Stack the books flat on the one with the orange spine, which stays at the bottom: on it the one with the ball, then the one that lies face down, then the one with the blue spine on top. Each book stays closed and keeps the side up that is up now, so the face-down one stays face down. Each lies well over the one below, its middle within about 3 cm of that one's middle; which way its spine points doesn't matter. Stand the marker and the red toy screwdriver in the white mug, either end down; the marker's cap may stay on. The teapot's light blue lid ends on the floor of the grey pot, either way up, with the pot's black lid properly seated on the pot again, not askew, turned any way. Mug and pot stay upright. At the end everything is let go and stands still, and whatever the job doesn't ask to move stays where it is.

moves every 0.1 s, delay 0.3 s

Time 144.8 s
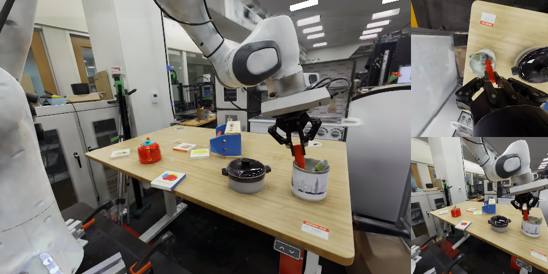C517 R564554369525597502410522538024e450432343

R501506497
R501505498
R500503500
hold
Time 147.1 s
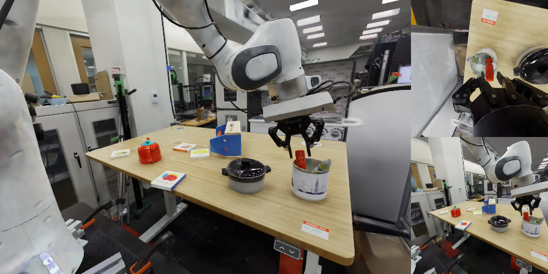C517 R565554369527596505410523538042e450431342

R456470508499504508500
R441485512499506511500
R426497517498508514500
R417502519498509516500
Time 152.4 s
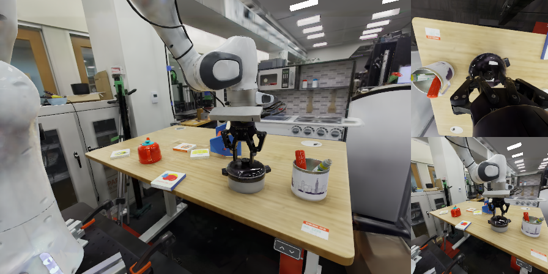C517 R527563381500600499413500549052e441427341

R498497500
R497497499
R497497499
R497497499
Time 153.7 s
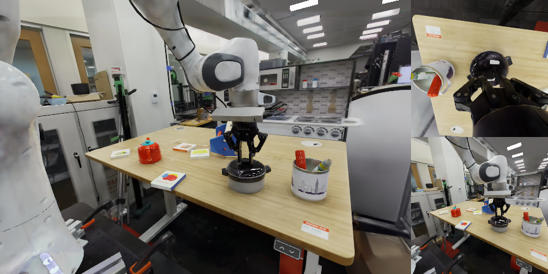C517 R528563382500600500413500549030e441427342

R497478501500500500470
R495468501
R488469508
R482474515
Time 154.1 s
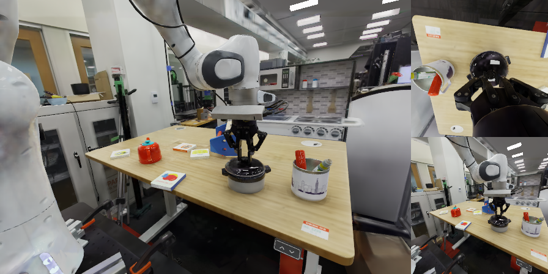C517 R527561382499600501413499549030e440426340

R467486530
R454498541497501498490
R445506549497501498490
R442509553497500498490
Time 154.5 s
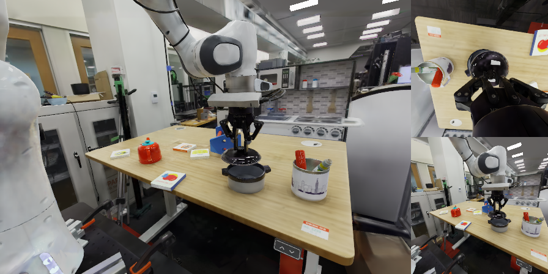C517 R523552386498600503412497548030e436423335

R451514547497501497490
R461517539498501496490
R477529524498501496490
R490541514498501496490
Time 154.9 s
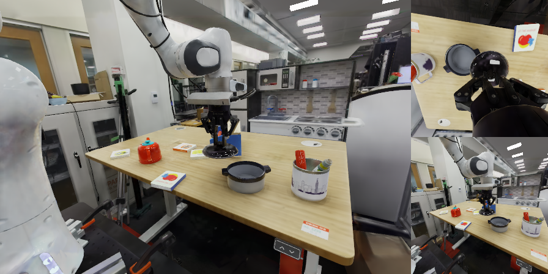C517 R504553402496600502412496548030e432422336

R500550506498502496490
R506556504497503497490
R508552504497502497490
R509545504498501498490
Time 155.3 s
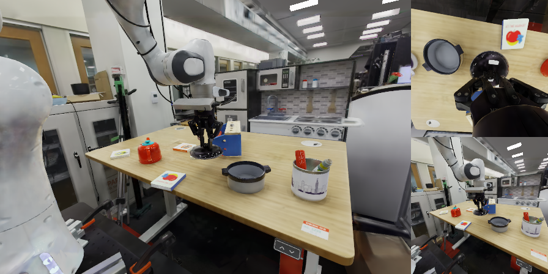C517 R496558408497600502412497547030e431423338

R510534505
R510526505
R510518506
R510515507
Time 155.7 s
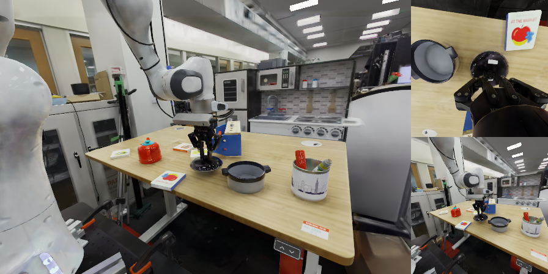C517 R495570408498600501413498549030e433426346

R510513507
R510512506
R510512506
R509512506
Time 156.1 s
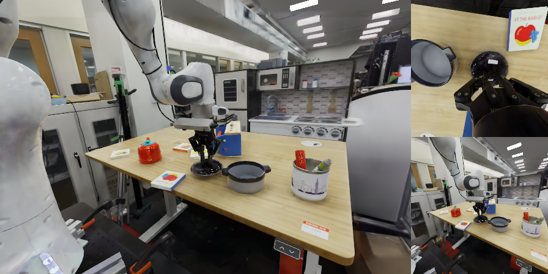C517 R495573407498600501413498549030e434428349

R508512505
R506511504
R503507502
R501503500
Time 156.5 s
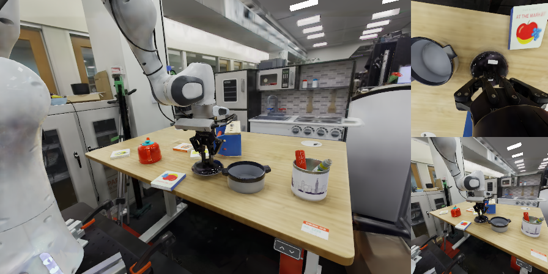C517 R497574409499600501413499549030e435429350

hold
R499497498
R498497498
R498497498
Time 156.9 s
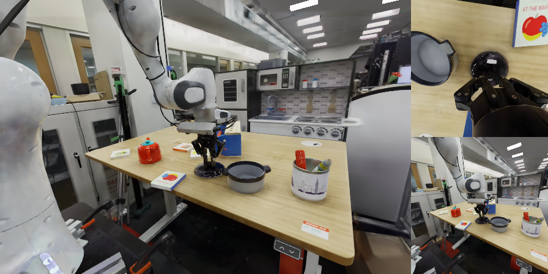C517 R498577409500600500413500549030e436430353

R498497499
R497497499
R497497499
R497497499
R497497499
R497497499500500500522
R497496499500500500522
R497496499500500500522
R497497498500500500514
R497493498
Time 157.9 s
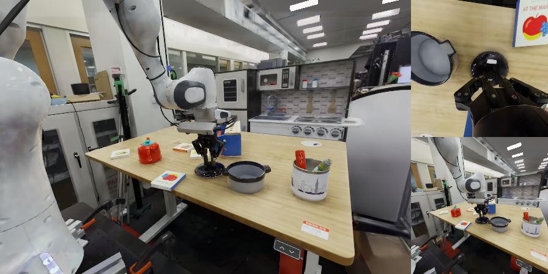C517 R499576409500600500413500549037e436430353

R498489498
R497477500
R495466501
R484463506498499500500
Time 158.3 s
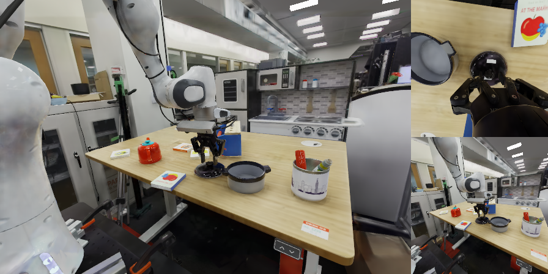C517 R498575409500600501413499549052e435429351

R474463511498499499500
R456469521498498499500
R443474527498498499500
R432477533498497499500
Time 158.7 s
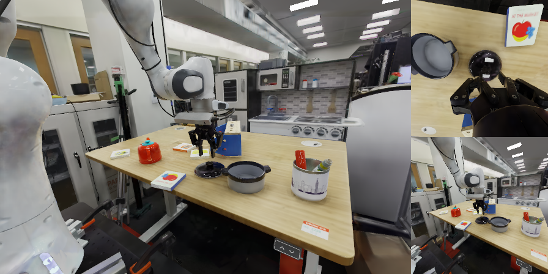C517 R495567411499600501412498548052e433426346

R428477537498497498500
R427476538498497498500
R428476538498497498500
R430475538498497498500
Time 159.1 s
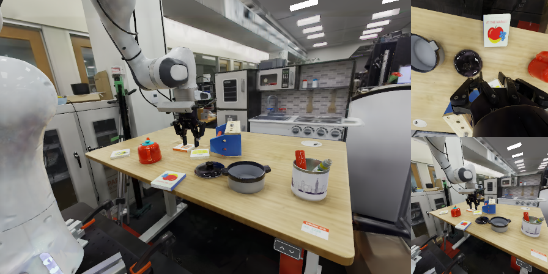C517 R475558422498600501410497544052e426422339

R433475540498497497500
R439476541499497497500
R444478540499498497500
R455484535498498497500
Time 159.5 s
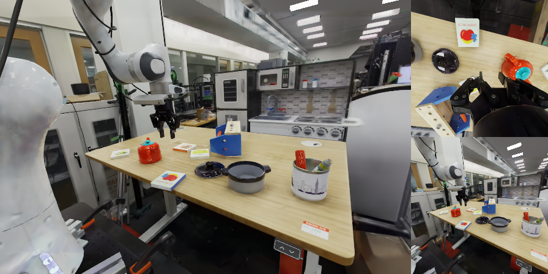C517 R452551431497600501408497540052e422421337

R464489531498499497500
R477499525498500496500
R486509521498501496500
R495516517497501496500
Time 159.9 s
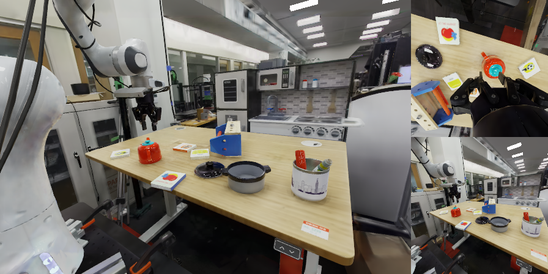C517 R432544441496600502407496536052e418421337

R501520515497501496500
R505519515497502496500
R506517516498502496500
R506514516499502496500
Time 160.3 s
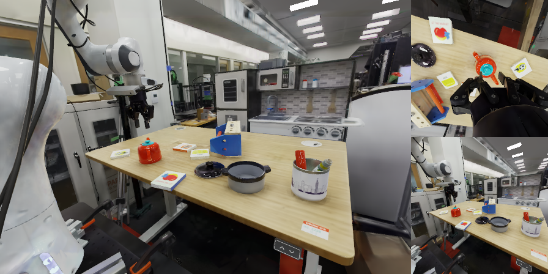C517 R425543443496600502406496534052e417421338

R506511516499502496500
R506510515499502496500
R506510515499502496500
R506510515499501496500
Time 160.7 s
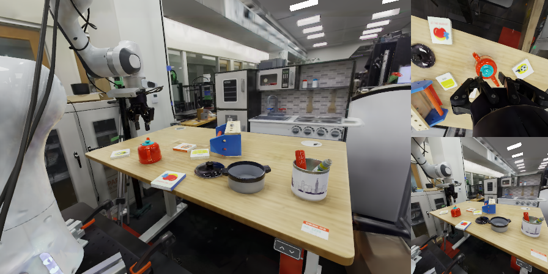C517 R425545444497600501406497535052e417421339

R504510513499501497500
R503510509
R501508505
R501504501
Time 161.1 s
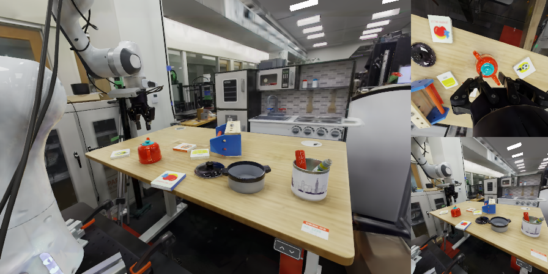C517 R426546446499600501407499535052e417422341

hold
R500496497
R500495497
R500496496
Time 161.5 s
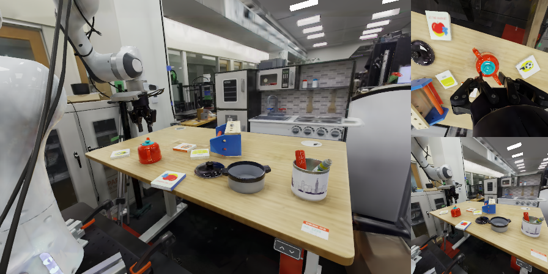C517 R427549448500600499407500536052e416423345

R500496496
R500496496
R500496496
R500496496
R500498495
R500499495
R500501495
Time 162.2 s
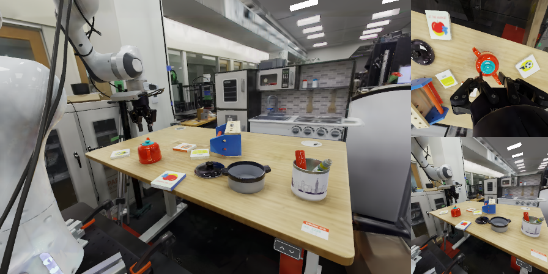C517 R427548449500600500407500536052e416423345

R500501496
R500501498
hold
hold
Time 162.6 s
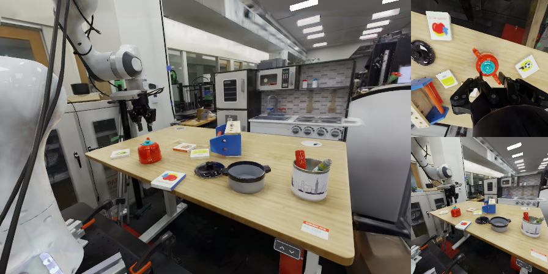C517 R427548447500600500407500536052e416423344

hold
R500505502
R499510502
R499521503
R498532505
R498535507
R498536508
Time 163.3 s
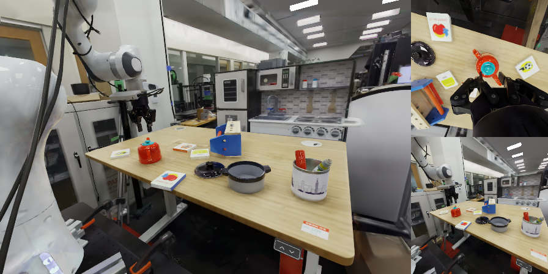C517 R427548446500600499407500536052e416423344

R498531509
R498525510
R498519510
R497515510
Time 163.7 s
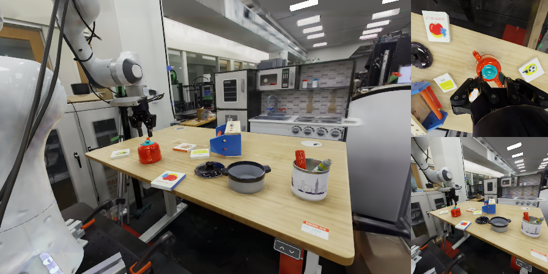C517 R427555445501600499407501536052e416424347

R497512510
R497511509
R497511509
R497511509
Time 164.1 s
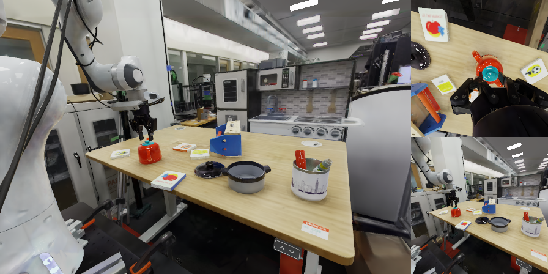C517 R427558446501600499407501536052e416425349

R498510508
R498508507
R499504506
R500500505
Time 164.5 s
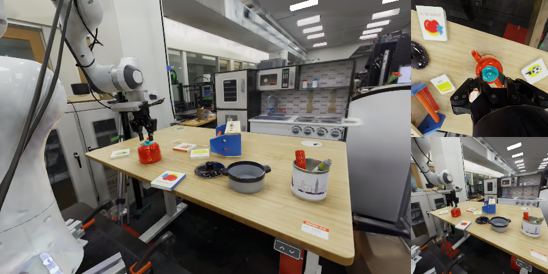C517 R426559446501600500406501535052e416425350

R500497503
R500497501
R500497498
R500498497
